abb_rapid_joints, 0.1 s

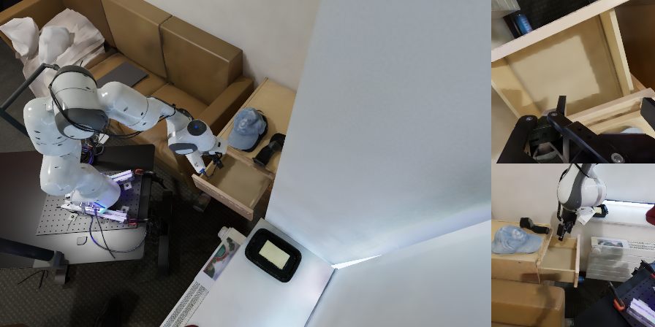R joints 7 22 8 -136 10 166 -28, 523 137 94, 12 12 -99, -50 87 4, 84. Camera 622 -485 1258, 4 45 -89, 100 -7 0
MoveAbsJ [6.6,21.7,7.6,-135.9,10.5,165.7,-28.3], vmax, fine, tool0;
g_MoveTo 83.6;

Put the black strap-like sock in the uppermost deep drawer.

MoveAbsJ [7.0,28.8,6.9,-121.0,8.5,160.7,-29.5], vmax, fine, tool0;
g_MoveTo 83.0;
